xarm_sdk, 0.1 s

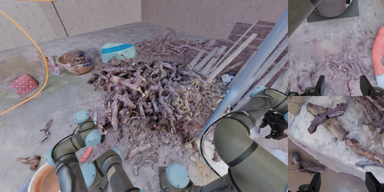R 205 -838 419, 0 0 -100, 97 -26 0, 71. L 208 264 278, -4 1 -100, 12 99 1, 56. Camera -114 -67 1073, 70 0 -71, 0 -100 0
right.set_servo_cartesian([205.4, -838.2, 418.7, 179.8, -0.2, 74.9])
right.set_gripper_position(685)
left.set_servo_cartesian([207.7, 263.8, 277.6, 179.7, -2.6, 173.0])
left.set_gripper_position(547)

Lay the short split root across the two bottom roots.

right.set_servo_cartesian([205.4, -838.2, 418.6, 179.8, -0.2, 74.9])
right.set_gripper_position(691)
left.set_servo_cartesian([228.6, 341.8, 275.4, 180.3, -1.8, 183.0])
left.set_gripper_position(544)
